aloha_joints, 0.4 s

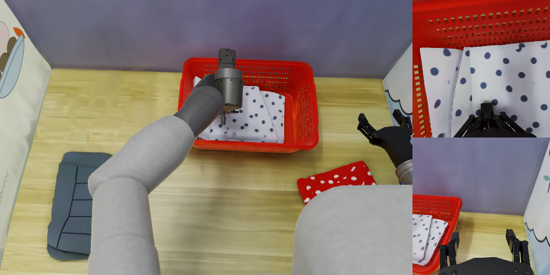R joints -22 9 4 -120 9 24 7, 462 -231 218, 95 14 -27, 14 -99 -2, 72. L joints -60 13 76 -48 -107 42 46, 582 111 37, 35 2 -94, -5 -100 -4, 0. Camera 28 147 980, 45 0 -89, 0 -100 0
[-1.042, 0.223, 1.334, -0.832, -1.860, 0.736, 0.808, 0.00, -0.392, 0.158, 0.064, -2.098, 0.161, 0.425, 0.125, 1.00]

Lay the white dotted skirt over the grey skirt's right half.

[-1.039, 0.220, 1.338, -0.830, -1.858, 0.736, 0.806, 0.00, -0.392, 0.158, 0.064, -2.098, 0.161, 0.425, 0.125, 1.00]
